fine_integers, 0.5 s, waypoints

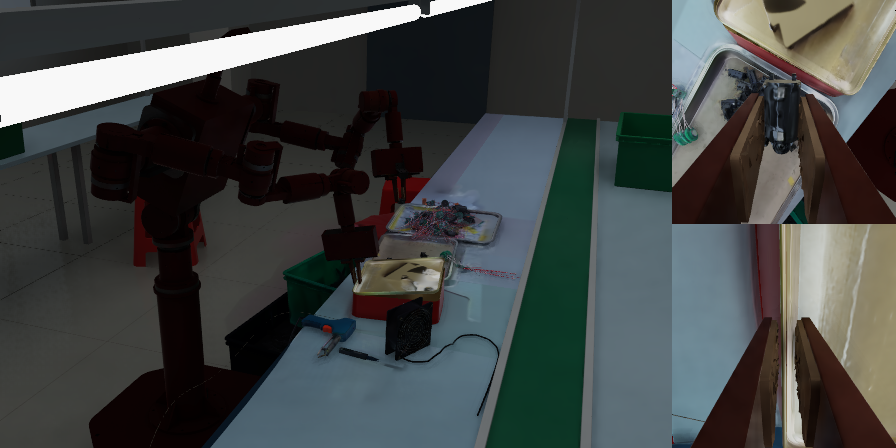R 489 -35 72, 18 2 -98, 98 13 18, 6. L 546 186 244, 20 -28 -94, -82 -57 0, 14. Camera 1024 -1678 861, -32 88 -34, 94 34 0
48900,-3504,7210,19902,22673,2054,634,54594,18615,24422,26127,-13579,4638,1351

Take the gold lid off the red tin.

48914,-3631,7164,19503,22432,2725,0,54607,18615,24426,26121,-13586,4645,0
